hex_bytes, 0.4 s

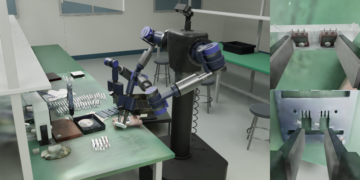R -150 831 1994, -1 100 0, -67 0 74, 20. L -86 812 1627, -24 88 -40, -64 16 75, 46. Camera 903, 0 34 94, 100 0 0

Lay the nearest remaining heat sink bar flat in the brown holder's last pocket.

800800800800800800C906D28565B67C24E29E5B45
